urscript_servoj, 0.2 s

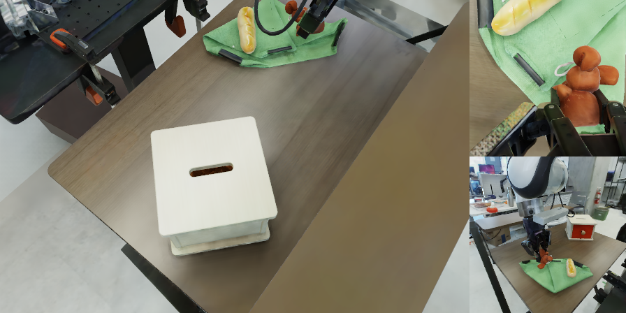R joints 15 50 6 -92 -4 126 9, 566 216 50, -28 -7 -96, -24 97 0, 38. Camera 816 -264 542, -30 33 -89, 74 67 0
servoj([0.2646, 0.8794, 0.0975, -1.6024, -0.0778, 2.2062, 0.1605])
rq_move(146)

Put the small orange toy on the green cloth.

servoj([0.2707, 0.8887, 0.0957, -1.6585, -0.0754, 2.2910, 0.1829])
rq_move(255)
